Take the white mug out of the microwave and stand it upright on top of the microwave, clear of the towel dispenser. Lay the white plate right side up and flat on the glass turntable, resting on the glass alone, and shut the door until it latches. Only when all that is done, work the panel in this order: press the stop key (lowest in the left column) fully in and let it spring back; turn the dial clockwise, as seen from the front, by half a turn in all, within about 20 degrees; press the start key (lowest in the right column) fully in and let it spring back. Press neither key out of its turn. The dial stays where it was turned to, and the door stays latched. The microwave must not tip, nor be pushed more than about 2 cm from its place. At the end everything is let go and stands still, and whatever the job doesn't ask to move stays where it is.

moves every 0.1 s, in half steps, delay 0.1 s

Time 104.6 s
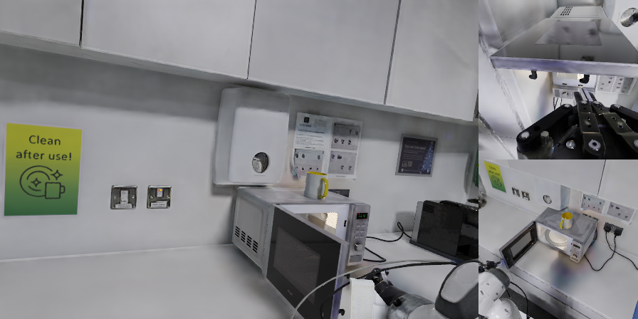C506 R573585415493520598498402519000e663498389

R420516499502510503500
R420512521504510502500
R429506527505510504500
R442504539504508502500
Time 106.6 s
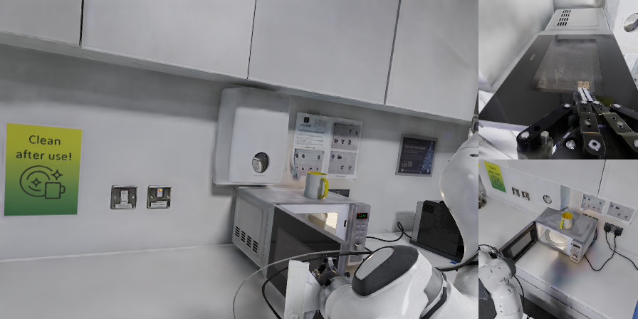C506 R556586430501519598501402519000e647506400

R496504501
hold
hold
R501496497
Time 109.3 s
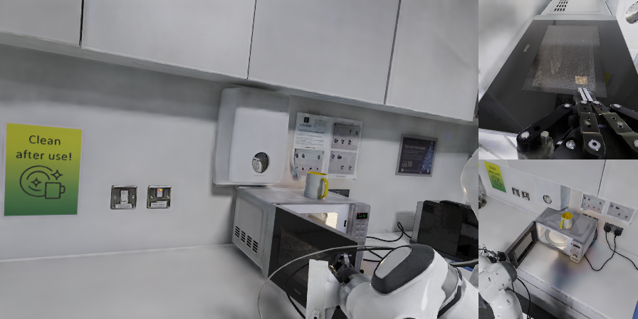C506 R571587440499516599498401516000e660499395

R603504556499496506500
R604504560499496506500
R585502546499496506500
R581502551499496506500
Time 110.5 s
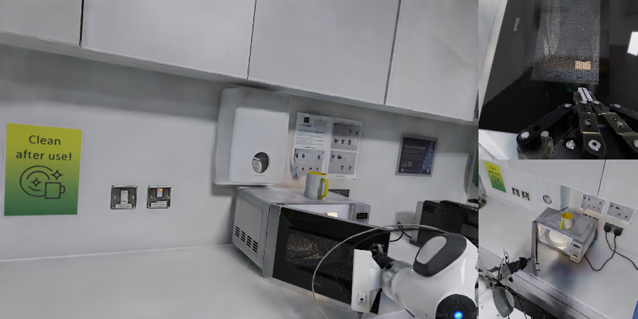C506 R599587466494515599497401515000e685493381

R542508568499492506500
R544508579499492506500
R538510563499494506500
R536512567499494506500
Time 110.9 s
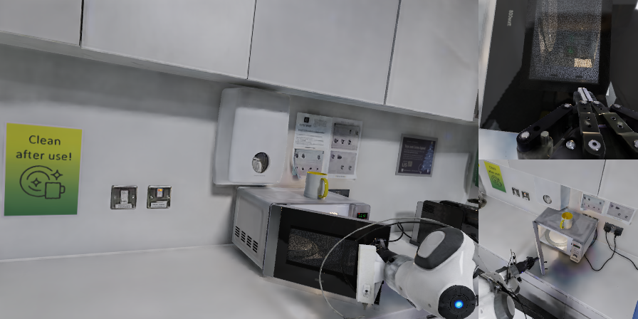C506 R605586478491514599496401513000e688493381

R531512571499492506500
R529514582496492505500
R526516567496494505500
R519520571496494505500
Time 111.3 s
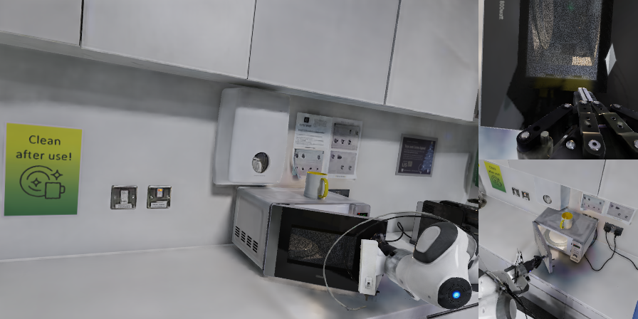C506 R609586490488512599496401511000e687493383

R508520576496494505500
R505522589495494506500
R501524572493496504500
R497526577492496506500
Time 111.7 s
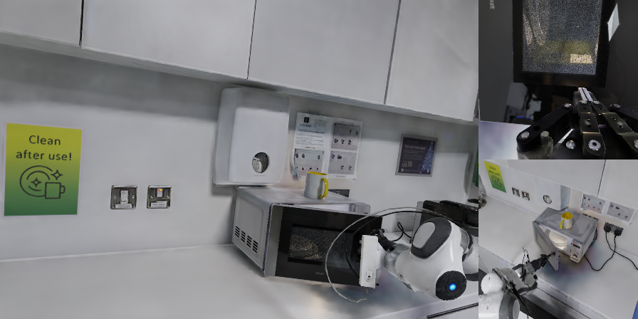C506 R612585500486510599496401510000e686493388

R490526582493494504500
R488526576493494504500
R487528584493494504500
R483528592493492507500
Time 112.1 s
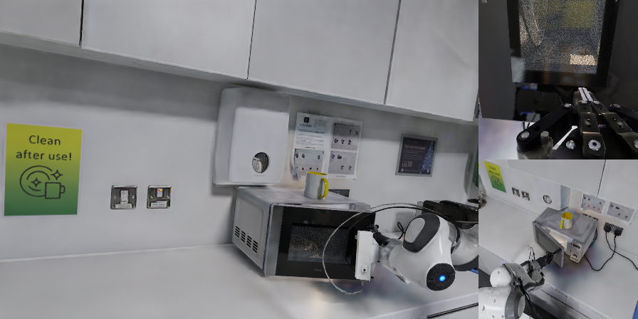C506 R611585511484509598495401509000e683493395

R485528571493494507500
R486530568492494506500
R482530563492492506500
R479528555492494506500
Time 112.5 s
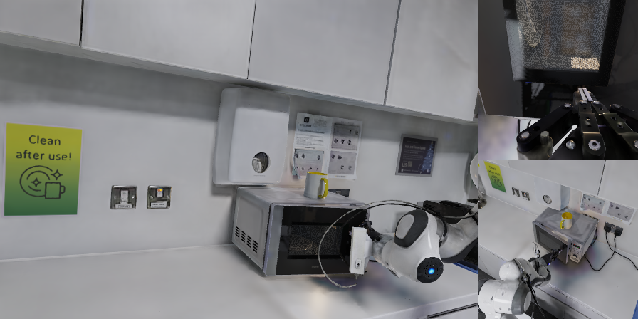C506 R610586521481509598495400508000e680494402

R482528551492496506500
R480528542492496506500
R481528537492496506500
R486528529492498506500
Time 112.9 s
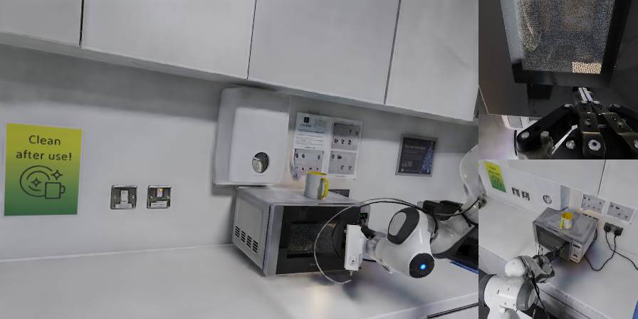C506 R608586527480509598495400508000e678495407

R489526522493498504500
R490524521493498504500
R490524521493498504500
R490524524493498504500
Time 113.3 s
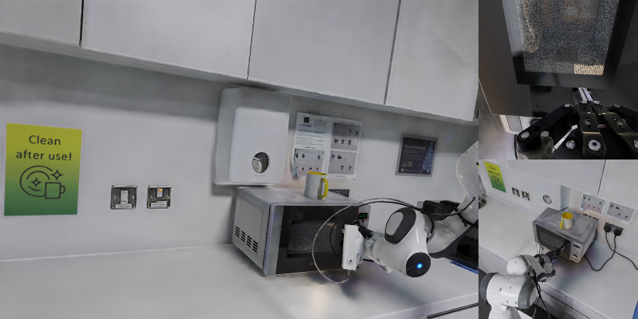C506 R607587528480509598496400509000e677495408

R488524525493498504500
R486524526493498504500
R487524528493498504500
R486524529493498504500
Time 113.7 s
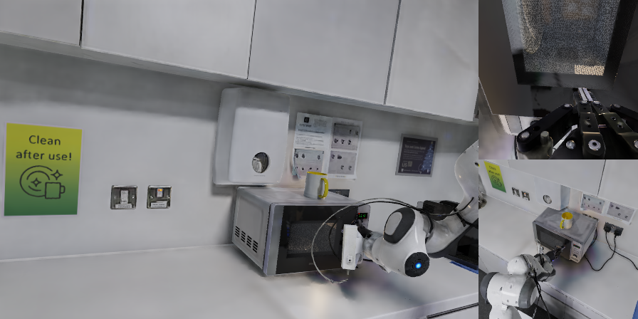C506 R607587529480510598496400509000e677496409

R484524530493498504500
R484524530493498504500
R485526532493498504500
R484526533493498504500
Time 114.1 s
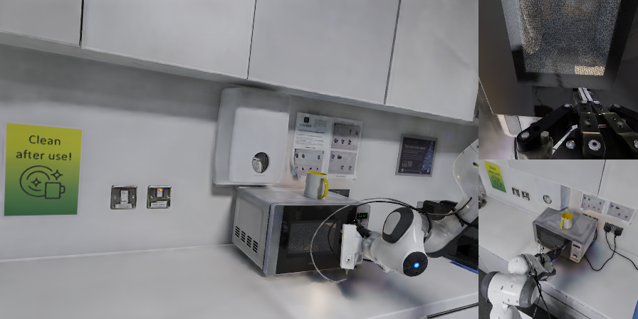C506 R606587530481510598496400509000e676496410

R484526533493496504500
R484526533495496503500
R484526530493496504500
R500500500500500500500
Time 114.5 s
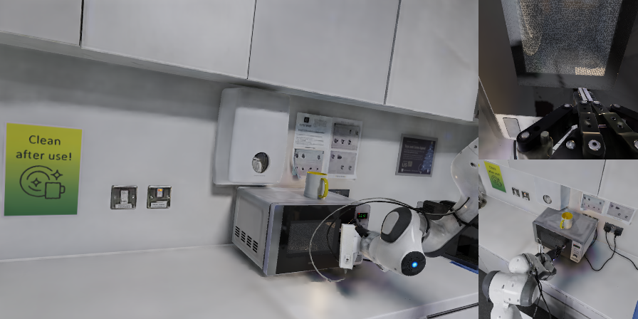C506 R606587531480509598496400509000e676496411

hold
R502500499
hold
R513508479497500502500
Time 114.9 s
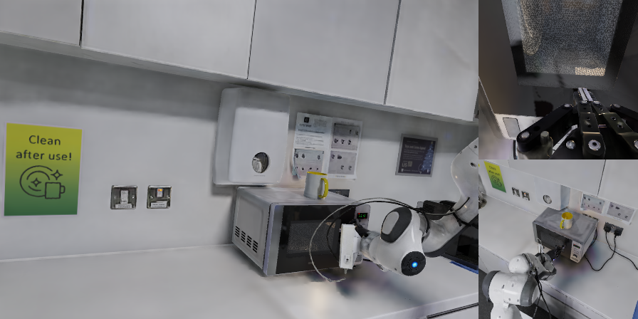C506 R606587531480509598496400509000e676496410

R526514460495500503500
R550530456493500504540
R571544459492500506540
R585552479495498506540
R588556498497498507540
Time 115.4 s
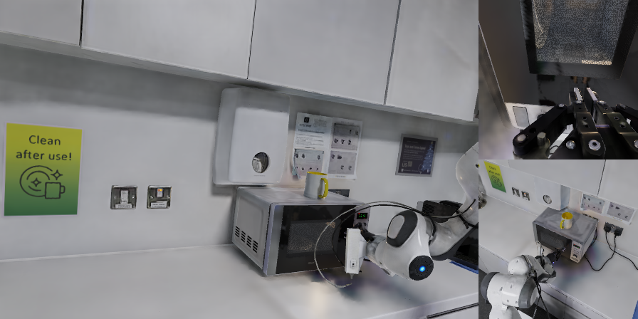C506 R612592527480512597495401511020e677495409

R575550507497498507540
R568550514497500507532
R556550515497500507523
R551550514497498507514
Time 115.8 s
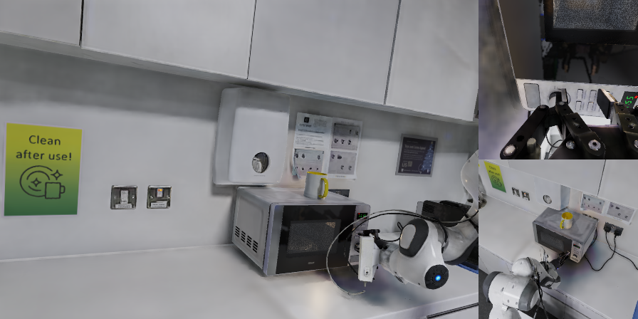C506 R623597530481511597495401511054e679496411

R536542507497498507505
R525536512497498507500
R516530516497500507500
R513528520497498507500
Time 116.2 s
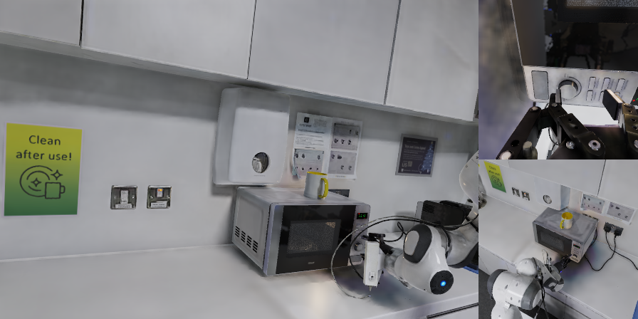C506 R627600532480511597495401510060e678496414

R509526520497498507500
R505524521497498507500
R499522520497500507500
R495520521497500507500
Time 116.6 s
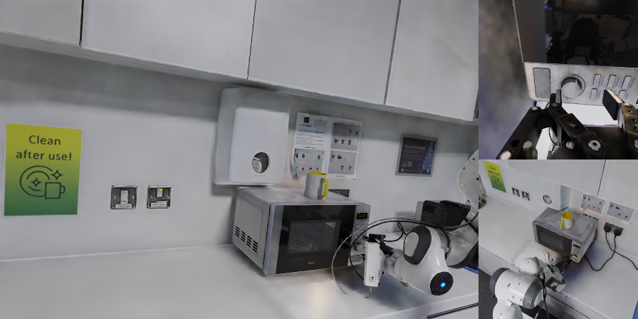C506 R628602534480511597495401510060e678497416

R493518522497500507500
R495518521497500507500
R497518517496500505500
R501520512496500505500
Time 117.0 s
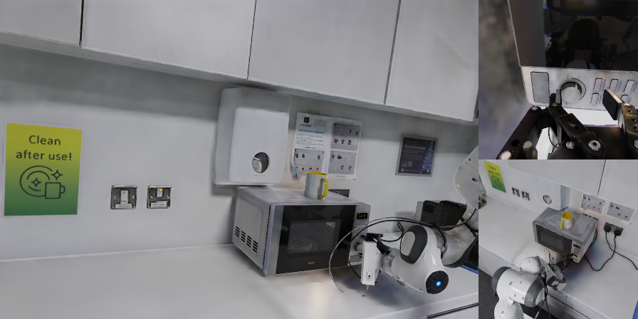C506 R627601537480510598496401509060e677498418

R502520506496500505500
R505520504496500505500
R504518502496500505500
R504518502496500505500
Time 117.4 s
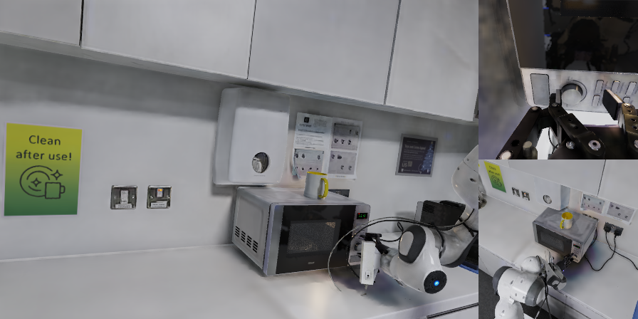C506 R627602537480510598496401510060e677498419

R504516502496498505500
R501510502
R498506501
R496502501
